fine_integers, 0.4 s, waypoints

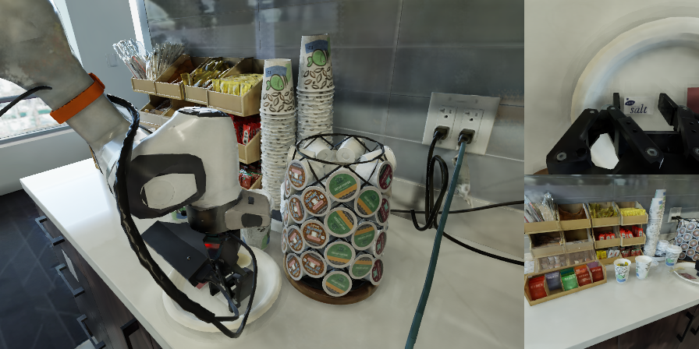R 404 -267 15, -1 1 -100, 46 89 0, 53. Camera 38 -473 453, 86 29 -42, 30 -95 -4
40413,-26722,1453,-7397,-30444,-67,5331

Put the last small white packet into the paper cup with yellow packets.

41016,-26953,818,-7409,-30502,-60,5340
